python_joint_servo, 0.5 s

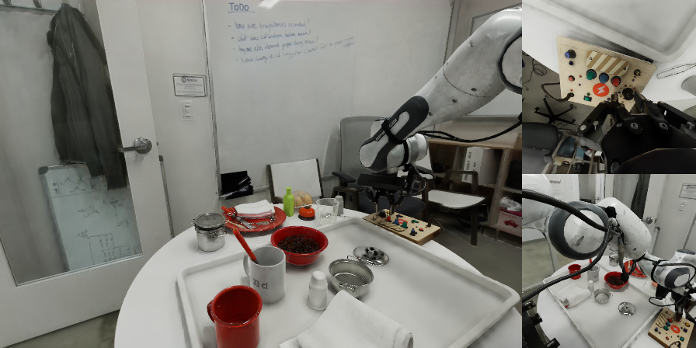R joints -15 82 -16 -51 7 137 50, 710 -339 54, 3 -20 -98, 95 32 -3, 38. Camera 225 436 415, 85 -46 -25, -48 -88 -3
arm.servo_j([-0.261, 1.428, -0.272, -0.889, 0.121, 2.397, 0.871])
arm.gripper.move(0.038)

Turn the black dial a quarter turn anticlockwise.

arm.servo_j([-0.287, 1.454, -0.242, -0.849, 0.128, 2.408, 0.838])
arm.gripper.move(0.039)
